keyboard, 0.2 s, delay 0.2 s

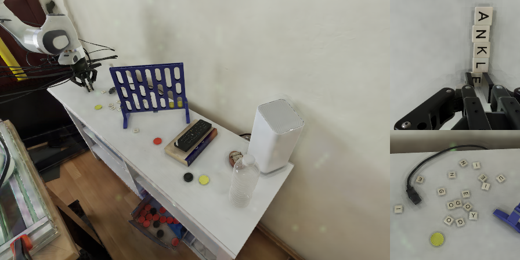R -564 556 895, 0 100 -1, 70 1 72, 18. Camera 569, -2 70 72, 100 3 0

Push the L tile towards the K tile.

> x14
